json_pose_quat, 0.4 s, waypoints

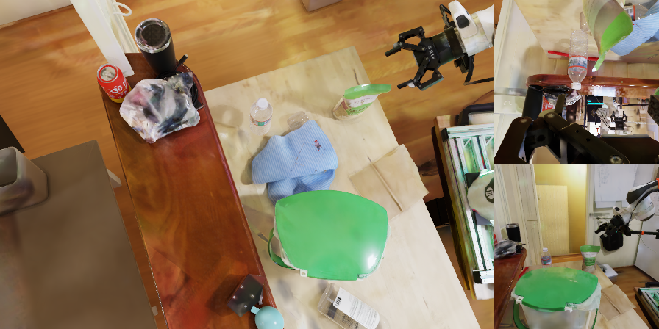R 385 -297 277, 82 14 -56, -20 98 -6, 84. Camera 800 178 1283, -3 -25 -97, -100 8 1
{"arm": {"position": [0.385, -0.297, 0.277], "rotation": [0.469, -0.105, 0.877, 0.022], "gripper": 0.084}}

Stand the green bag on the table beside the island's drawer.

{"done": true}
